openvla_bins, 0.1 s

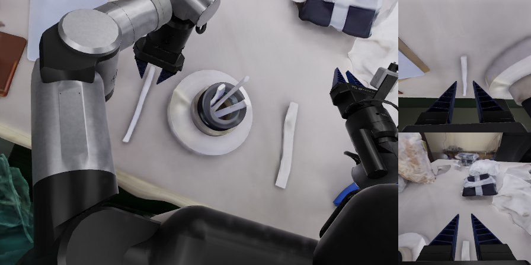R 364 -152 784, -1 -82 58, 95 17 26, 31. L -128 -145 821, -36 41 84, 92 33 23, 41. Camera 849, 29 -14 -95

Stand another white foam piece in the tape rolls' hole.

128 128 128 128 128 128 79 127 128 132 128 128 128 103
